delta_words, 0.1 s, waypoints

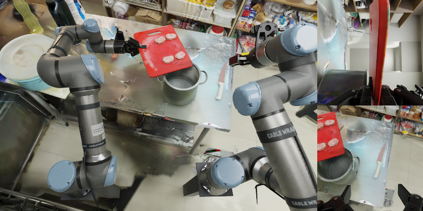R 340 594 497, 0 88 48, 100 -1 2, 88. L -72 824 804, 100 -2 -5, -2 -100 0, 9. Camera 1022, 1 89 46, 100 -1 0

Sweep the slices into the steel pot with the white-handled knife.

L right 6 down 3 away 6 tipaway 0 close 9
